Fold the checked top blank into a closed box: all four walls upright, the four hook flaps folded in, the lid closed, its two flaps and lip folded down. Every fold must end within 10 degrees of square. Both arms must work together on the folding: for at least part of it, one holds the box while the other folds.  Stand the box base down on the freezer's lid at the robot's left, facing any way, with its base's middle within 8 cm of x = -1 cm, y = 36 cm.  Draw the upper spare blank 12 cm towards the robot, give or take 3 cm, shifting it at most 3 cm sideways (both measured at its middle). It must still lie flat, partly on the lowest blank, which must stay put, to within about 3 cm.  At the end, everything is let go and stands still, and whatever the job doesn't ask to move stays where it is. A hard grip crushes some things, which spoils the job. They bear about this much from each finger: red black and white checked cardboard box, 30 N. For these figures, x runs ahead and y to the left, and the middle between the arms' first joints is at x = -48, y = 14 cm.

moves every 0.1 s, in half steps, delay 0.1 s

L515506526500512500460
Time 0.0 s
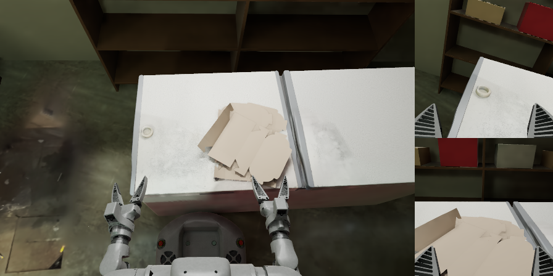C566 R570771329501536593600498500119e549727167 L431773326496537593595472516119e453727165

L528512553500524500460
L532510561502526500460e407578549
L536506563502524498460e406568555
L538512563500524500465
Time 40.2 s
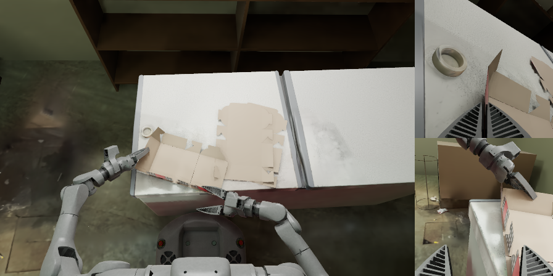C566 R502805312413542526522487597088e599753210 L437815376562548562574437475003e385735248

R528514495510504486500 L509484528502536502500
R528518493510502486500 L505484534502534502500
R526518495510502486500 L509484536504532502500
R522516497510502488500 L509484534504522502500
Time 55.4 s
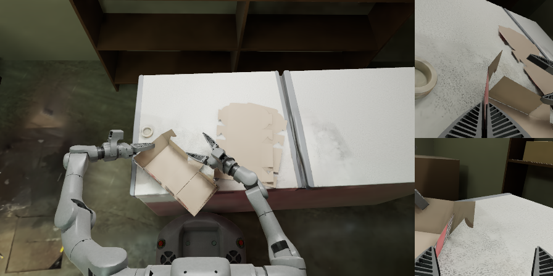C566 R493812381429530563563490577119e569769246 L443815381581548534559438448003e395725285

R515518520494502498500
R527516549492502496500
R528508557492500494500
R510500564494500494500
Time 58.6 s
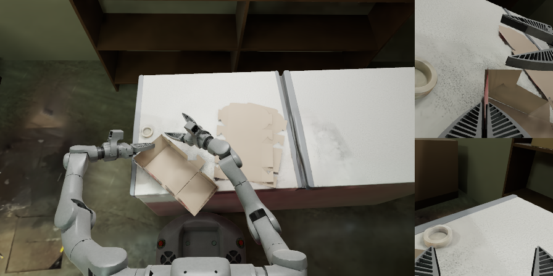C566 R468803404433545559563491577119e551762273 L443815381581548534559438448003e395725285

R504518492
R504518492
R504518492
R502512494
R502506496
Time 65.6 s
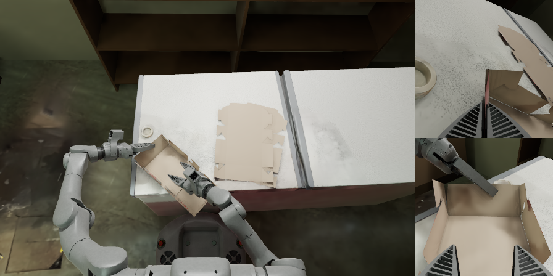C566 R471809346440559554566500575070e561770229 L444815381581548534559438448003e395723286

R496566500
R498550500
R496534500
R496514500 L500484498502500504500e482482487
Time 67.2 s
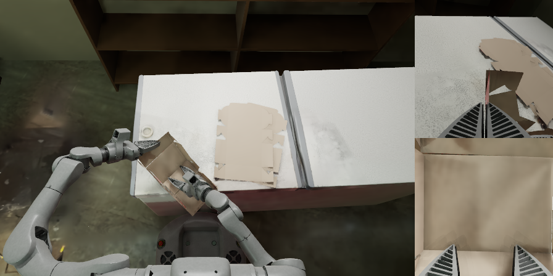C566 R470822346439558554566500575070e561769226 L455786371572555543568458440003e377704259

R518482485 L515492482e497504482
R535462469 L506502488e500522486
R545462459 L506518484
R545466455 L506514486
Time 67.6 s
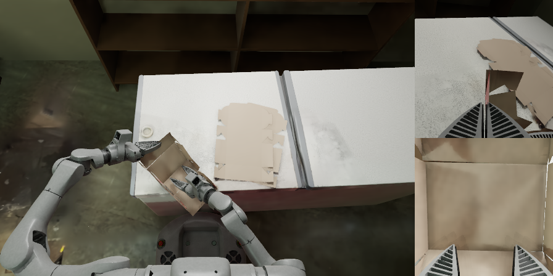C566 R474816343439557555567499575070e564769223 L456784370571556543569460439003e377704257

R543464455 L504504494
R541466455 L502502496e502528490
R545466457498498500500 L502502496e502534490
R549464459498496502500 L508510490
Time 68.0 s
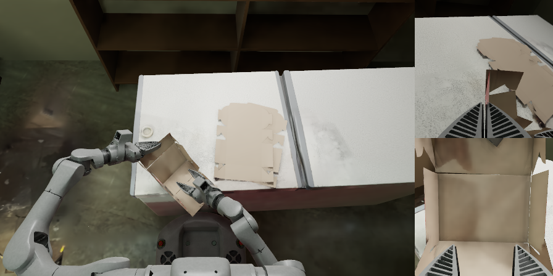C566 R483806336439557555567499575070e570766216 L457784369571556543568460439003e377706256

R547466461498494502500 L500502500
R549468471502490506500 L486504510500496500500
R555466480504484510500 L476510517498492498500e506538490
R546466485506484510500 L474516517498492498500e506542490
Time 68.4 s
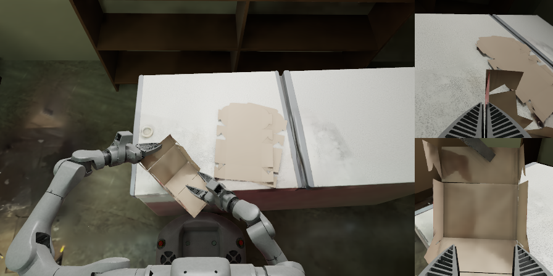C566 R494798331434554552563501578070e578763210 L456785369571556543569459440003e377709255

R546472495508480514500 L468534513494486492500
R552472504511476518500 L453544519492480490500
R536484507508484512500 L464530515494486492500
R532486509506486510500 L466534511496486492500
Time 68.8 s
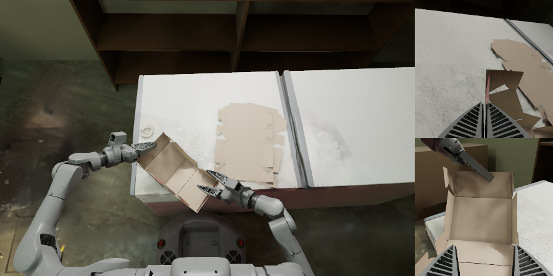C566 R504793331423544546552502586070e587760211 L449792373569555548572454449003e378715254

R540478513508480516500 L458546511494482490500
R537480519510484512500 L462542505494484492500
R539480521512484512500 L466542503496484490500e509538482
R541474519512482514500 L466548501496482490500e511542480
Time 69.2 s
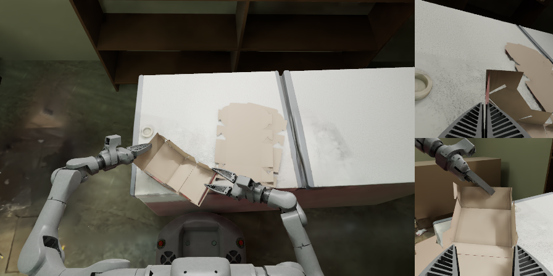C566 R512790332414535538541503591070e590760216 L442799375567552553574448458003e379719253

R541478523510486512500 L474550495494486492500
R520484515506492506500e529492531 L478542495496488492500
R506490510e532486513 L482534495498488492500
L486530492496490494500
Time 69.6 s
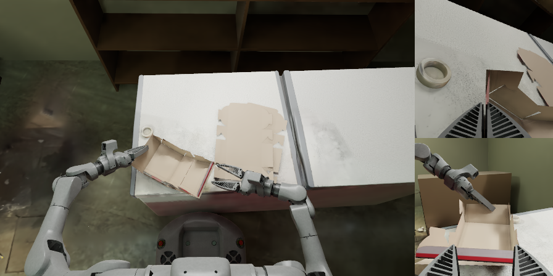C566 R517787335409527532534501594070e593761223 L437807375565550558575443466003e380725251

L488524494496492496500
R498496502 L488520496498494496500
R498496502e520488501 L490512496
R498496502e524486501 L494510496500496498500
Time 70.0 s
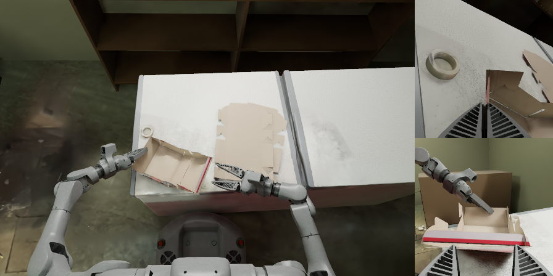C566 R517787335409527532533501594070e595760224 L435811374563549560574440470003e381727249

L494512496498496498500
L492514494498494498500
L492514496498494498500
L494514494
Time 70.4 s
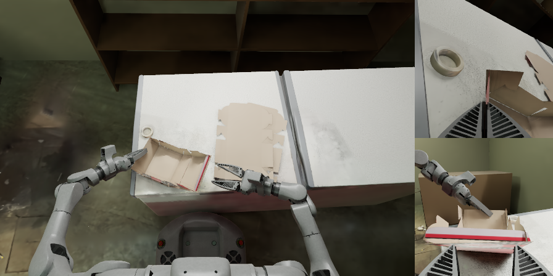C566 R518787335409527532533500594070e598758224 L435813373563549561574439472003e382728248

Re518488499 L496508496
Re516490500 L496508496
R502502498 L496506496
L496504496
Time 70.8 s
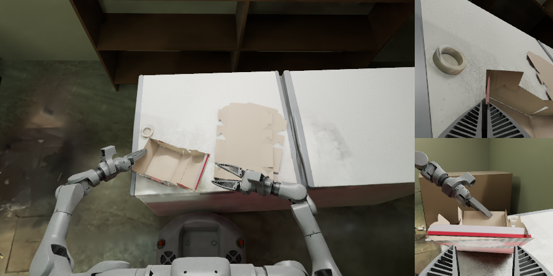C566 R517787335409527532533500594070e599757224 L434814373562549561574439473003e382729248

L498502498
L498502498
L498502498
L498502498
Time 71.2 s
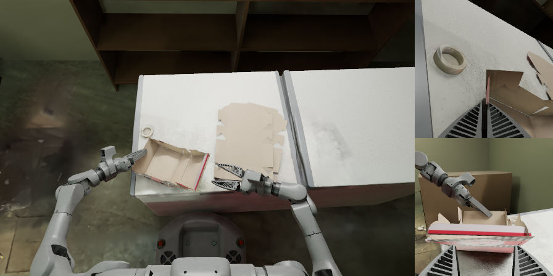C566 R518787335409527532533500594070e600757224 L434814373562549562574439473003e382729248

hold
hold
hold
R476514505500502500500 L500504500498498498500
R452530509 L500506500
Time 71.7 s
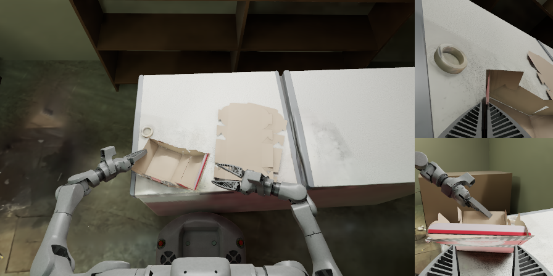C566 R517788335409527532533501594070e599757224 L434815373562549561574439474003e382729248

R444532516502504500500
R447528522502506500500
R445498524
R447472528
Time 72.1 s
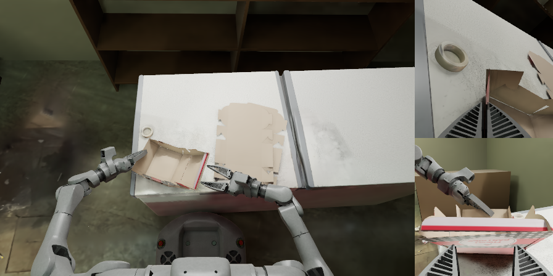C566 R505794337410527534535500594070e594761225 L434815373562549561574438474003e382730248

R445468530
R443470530
R455476525
R453486527
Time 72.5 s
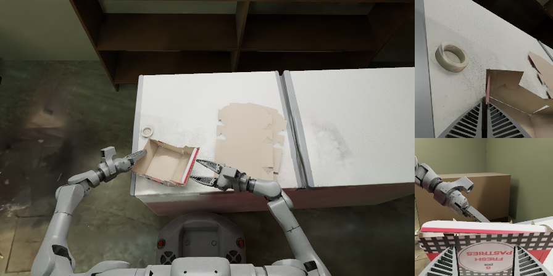C566 R493787341410526534535500594070e590763230 L434815373562549562574438474003e382730248

R443496530
R445494532
R447504534
R443516534
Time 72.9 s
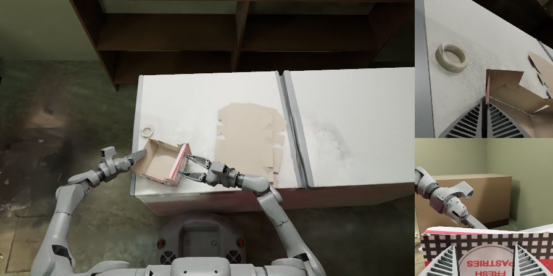C566 R481785345410526534535500594070e585766236 L434815373562549562574438475003e382730248

R461514527
R467518525
R461532525
R465530523
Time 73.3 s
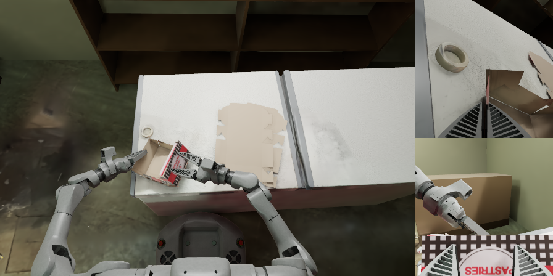C566 R471789349410526534535500594070e579768241 L434815373562549562574438475003e382730248

R475520521
R486508514
R496500510
R528506497500500496500
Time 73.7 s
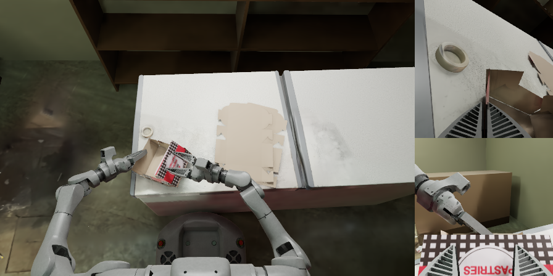C566 R467793351410527534536501593070e576768243 L434815373562549562574438475003e382730248

R554518484500500492500
R561526476498500490500
R557538474496500492500
R553546476494500492500
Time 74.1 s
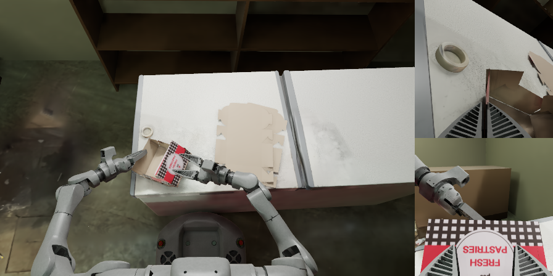C566 R476796349411531534536499593070e581767241 L434815373562549562574438475003e382730248

R545544481496500492500
R532528487498500494500
R520528491
R516530496498500496500
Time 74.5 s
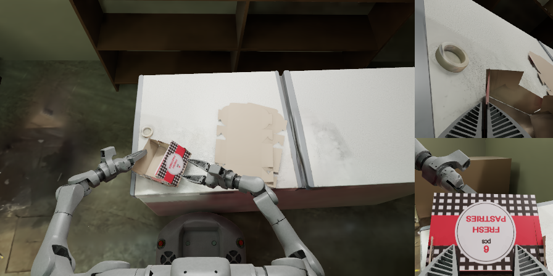C566 R484802346413535534536500593070e585766237 L434815373562549562574438475003e382730248

R514530498
R510524498
R508522496
R506518496500498496500
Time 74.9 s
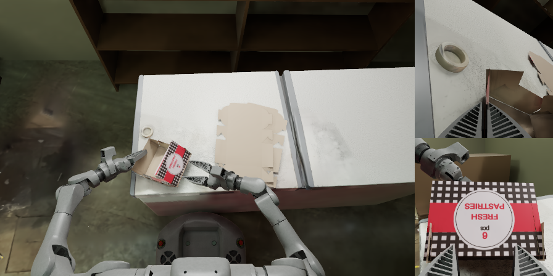C566 R486807345413536534536500593070e585766237 L434815373562549562574438475003e382730248

R506516496
R506514500e492502498
R506514500e492504496
R504510502
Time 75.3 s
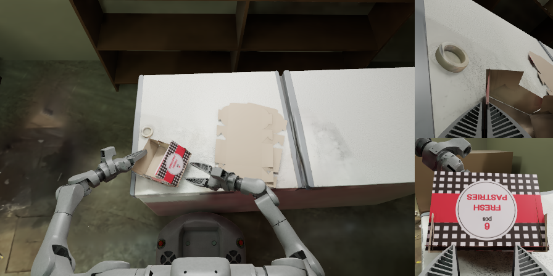C566 R487810344413538533535500594070e585766236 L434815373562549562574438475003e382730248

R504510500
R504506500
hold
hold
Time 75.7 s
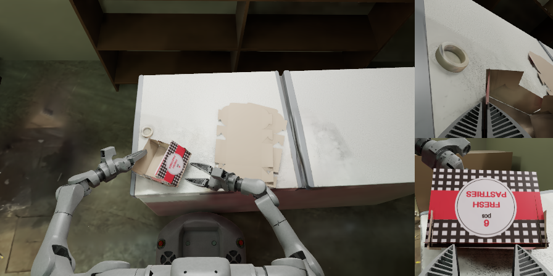C566 R487811344413538533535500594070e584766236 L434815373562549562574438475003e382730248

hold
R490506508
R478508517500498498500
R473492519
R475480519
R470484517
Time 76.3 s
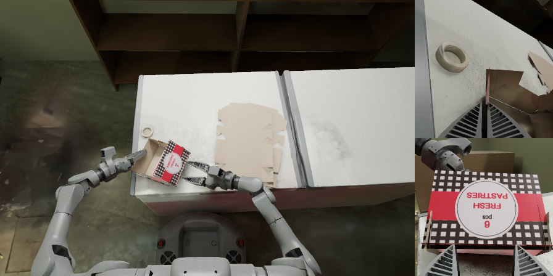C566 R483810346413538532534499594070e582767239 L434815373562549562574438475003e382730248

R464486517
R464492517
R470498517
R480500515
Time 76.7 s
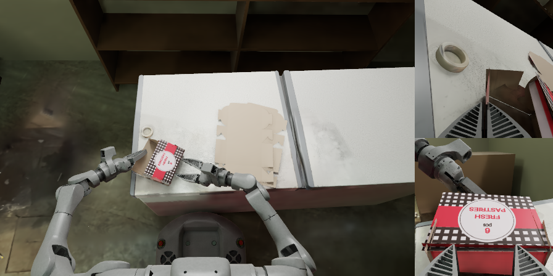C566 R476807349413537532534499594070e579768242 L434815373562549562574438475003e382730248

R484504512
R486506510
R492508508
R500508506
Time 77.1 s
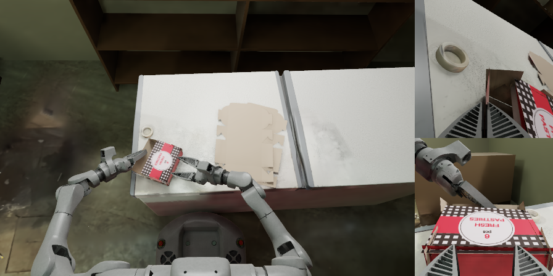C566 R472806350413537532534499594070e577768244 L434815373562549562574438475003e382730248

R504508504
R508510502
R512512500
R514512498
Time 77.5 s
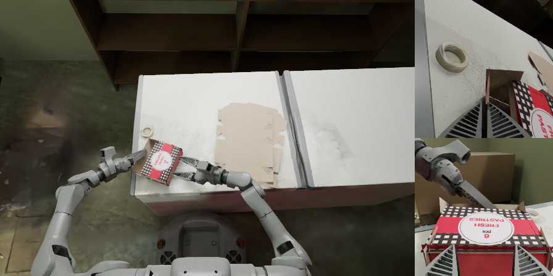C566 R472807350413538532534499594070e576768244 L434815373562549562574438475003e382730248

R514510498
R512510496
R510506496
R506500496
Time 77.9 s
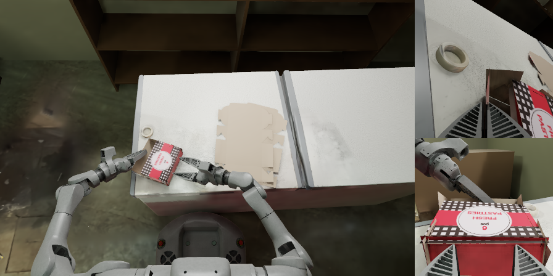C566 R474809350414539532535500594070e577768244 L434815373562549562574438475003e382730248

R502496498
R500496498
R498496500
R498494500
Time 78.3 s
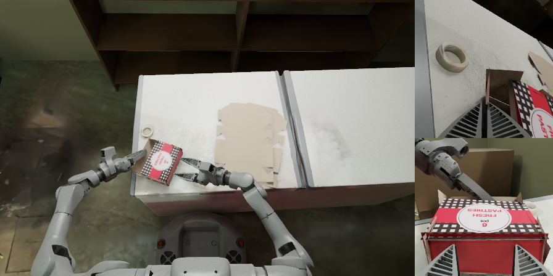C566 R475809350414539532535500594070e578768244 L434815373562549562574438475003e382730248

R500496500
hold
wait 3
L500500500500500500522
L500500500500500500522
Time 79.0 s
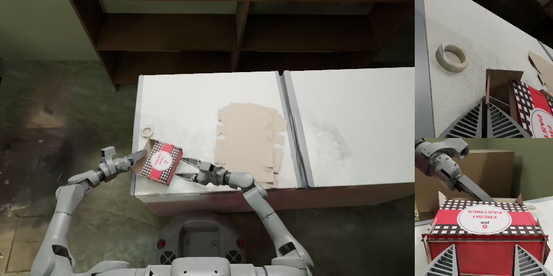C566 R475809350414539532535500594070e578768244 L434815373562549562574438475008e382730248

L500500502500500500512
hold
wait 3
R500526500 L478476501506506504500
R500552498 L460454501510514508500
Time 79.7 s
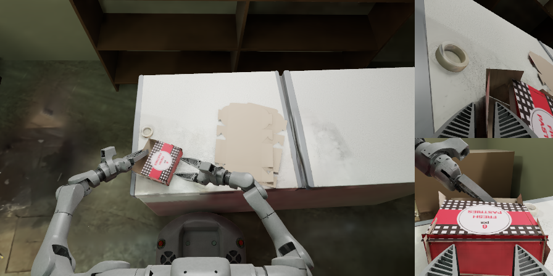C566 R475810350413539532535500594070e577768244 L434815373563548561574438474023e382729248

R500566498 L458458505516518514500
R500564502 L468470509521520517500
R494536506 L478480505521522517500
R488510508 L478478507520522515500
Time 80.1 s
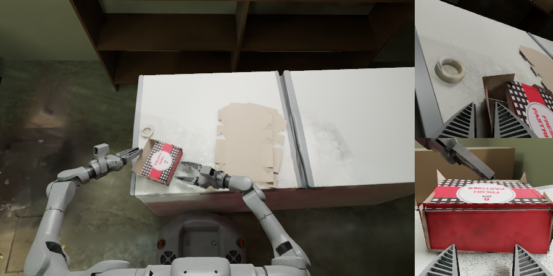C566 R475822349413539532535501594070e575769244 L428809372566548557574449457023e380724251

R486498508 L476482509520522515500
R486500508 L474484509520522515500
R490500506 L474484511522522515500
R496500504 L476486511522522515500
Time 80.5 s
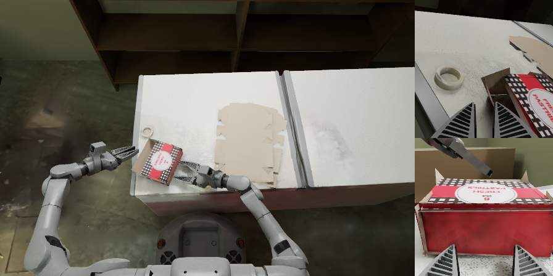C566 R473822350413538532534500594070e574769245 L422807372570548552570466437023e381723256

R498502502 L484494508520522515500
R498504502 L488498508520522515500
R498504502 L498502506522522515500
R498504502 L506504506522522515500
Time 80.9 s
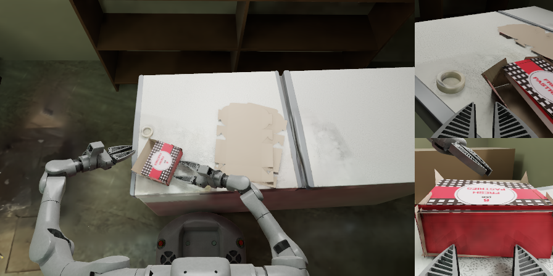C566 R473822350413538532534500594070e573769245 L420808372573550547562481424023e383724261

L512510500520524515500
L512512502520524513500
L522502499514514508500
L534490497506504502500
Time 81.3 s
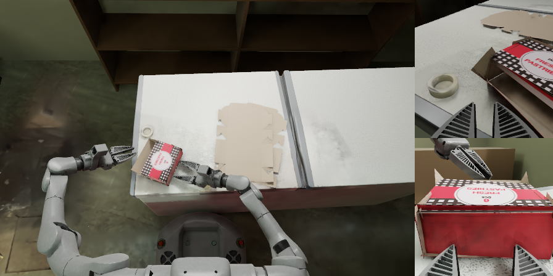C566 R473822350413538532534500594070e573769245 L422811372574552543551498414023e385726266

L538488483e479476471
L535486477e477468471
L533490475
L539494475
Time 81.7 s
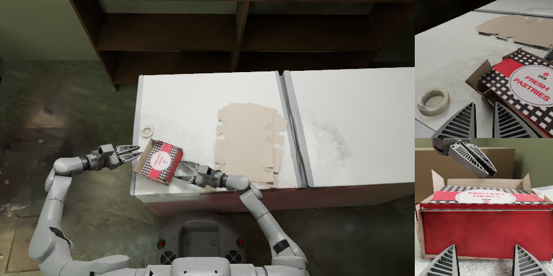C566 R473822350413538532535500594070e573769245 L430807371575551543550500413023e382722262

L535500477
L527502481
L514502490
L504502494
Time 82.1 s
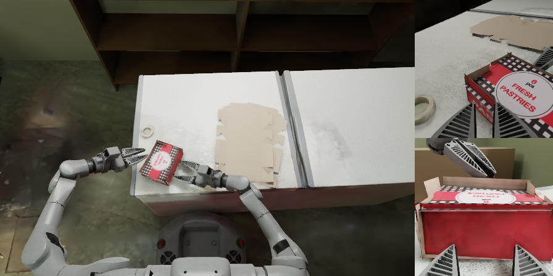C566 R473822350413538532535500594070e573769245 L436807367575551542549500413023e380720258

R516492496 L494484500
R528486491 L488468504
R532488485 L486468504
R526494483 L490476500
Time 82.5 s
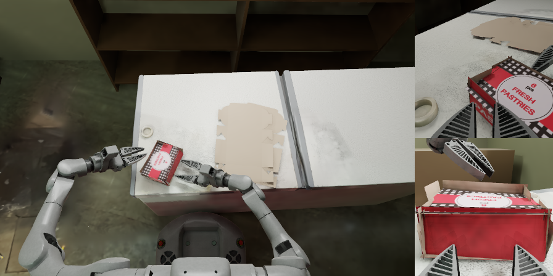C566 R476819350413538532535499594070e575768244 L435803368575551543550500413023e379718257

R522496487 L494478500
R518498489 L494482500
R516498490 L496488500e500504492
R514498492 L496488500e500506492
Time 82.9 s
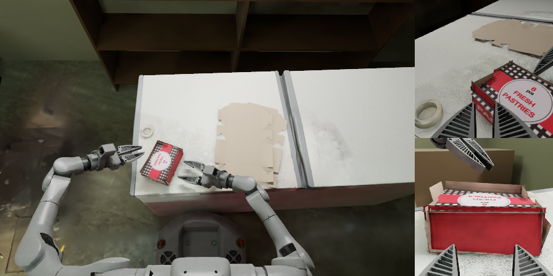C566 R479818349413538532534499594070e578768242 L433799368574551543550500413023e379716257

R512498492 L502496494
R512498492 L500496496
R512500492 L498492498
R510502494 L498492500
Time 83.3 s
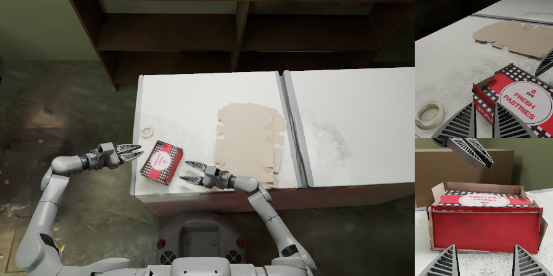C566 R481817348413538532534499594070e580768241 L432798368575551543550500413023e379716256

R506502494 L500494500
R504500496 L502496500
R502502496 L500496500
R502502496
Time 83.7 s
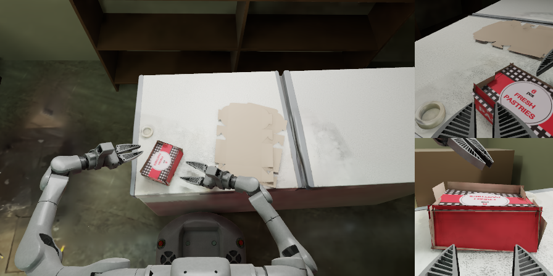C566 R482816348413538532534499594070e580767241 L432797368575551542550500413023e379716256

R502502496
hold
hold
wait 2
R530496505498506500460 L530492503500498500483
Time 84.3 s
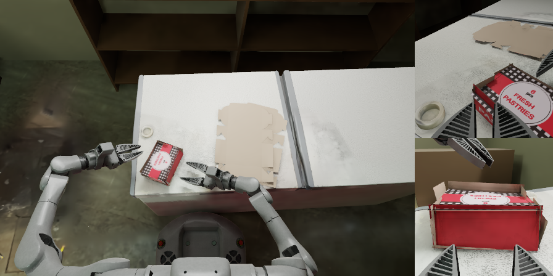C566 R482817347413538532534499594070e581767240 L432797368575551542550500413023e378715256

R558494510496514498460 L558484506500496500483
R568498508496516496460 L572488500498496502500
R538502499498508498481 L542498495498498502506
R538502499498508498493 L544504497498500500505e504522490
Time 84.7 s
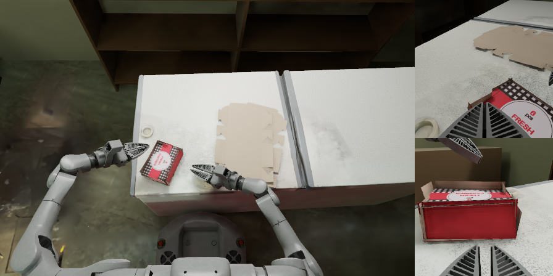C566 R492815349417540538542501591007e584766236 L442793370573551545552500415001e378714254

R556494508498512498505 L558506506498498500505e506534492
R566496508496516496505 L578508504496496500505
R540500503496510496505 L552506500498498500505
R540500501496508498505 L552504502500500500505
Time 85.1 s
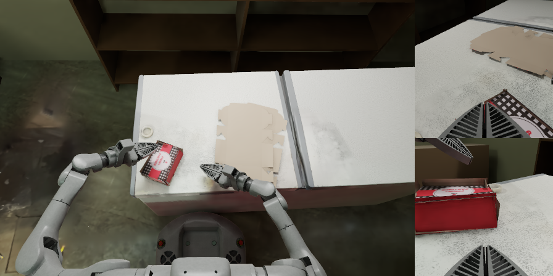C566 R503814351421542544550502587001e588765231 L453793371572552545553499415001e379718253

R558496508498514498500 L564504508500496502505
R566498508498516496500 L576498510500496502505
R540502501498510498500 L552500504500500500505
R540502503496510498500 L550498507500500500505e512530510
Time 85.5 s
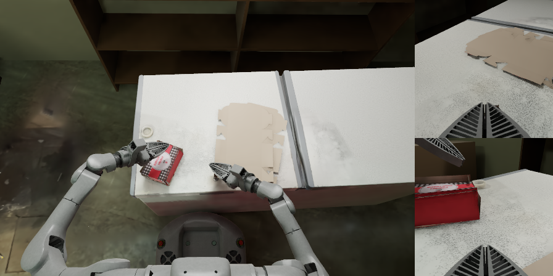C566 R513812353426544551557502582001e590763227 L465794372571553546555499417001e380721255

R556496508496512498500 L562500510500496502505
R566496510498514496505 L576496510500496500505
R542502505498510498505 L552498506500498500505
R540504505496510498500 L550498509500498500505
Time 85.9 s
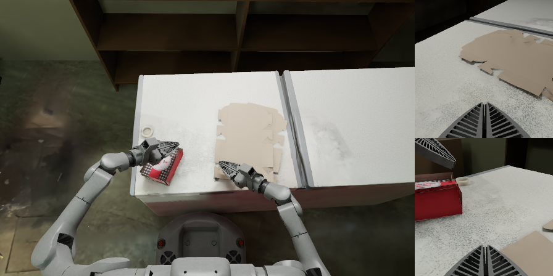C566 R524811355431546556564502577001e593761224 L476794374570554547557499418001e383727258

R556500512496514498500 L564504510500498502505
R564500512498516496500 L576502510500498502505
R540502507498510498500 L550496511502498500505
R540502507498510498500 L550500509502498500505
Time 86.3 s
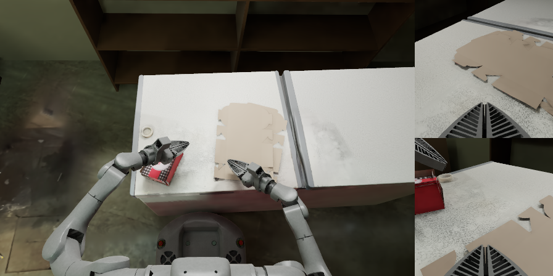C566 R535811357437548561570503571001e594760222 L488795375568555548558499419001e387732263

R558502514498514498505 L562512506500496502505
R564504514496516498500 L576510506500496500505
R540504509496510498500 L552502506500498500505
R540504509498510498500 L550508505500498500505
